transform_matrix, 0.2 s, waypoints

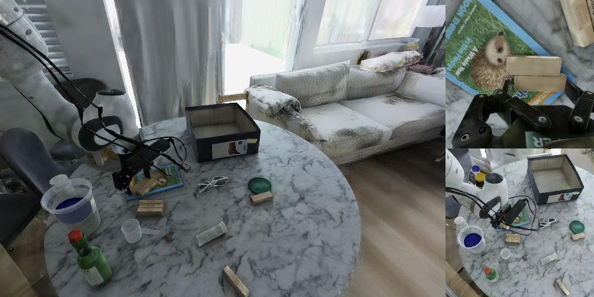R 503 47 14, 0 0 -100, -99 -12 0, 88. Camera 200 -513 570, 68 46 -57, 56 -83 1
matrix: 0.116 -0.993 0.000 0.503 -0.993 -0.116 -0.005 0.047 0.005 0.001 -1.000 0.014; gripper: 0.088

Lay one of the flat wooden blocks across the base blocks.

matrix: 0.120 -0.993 0.000 0.503 -0.993 -0.120 0.000 0.047 0.000 0.000 -1.000 0.014; gripper: 0.048
